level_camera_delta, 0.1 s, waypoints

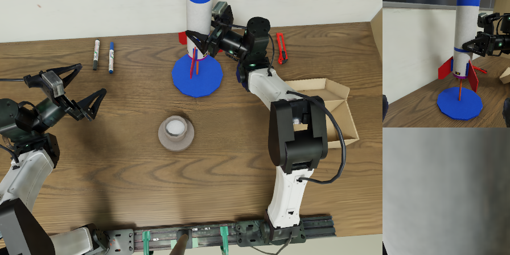R 13 573 520, -86 -1 51, 51 -1 86, 68. L -257 547 325, 71 -2 71, 71 0 -71, 93. Camera 835, 0 94 34, 100 0 0

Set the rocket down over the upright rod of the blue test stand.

R498550503488500498459 L500500500500499501501
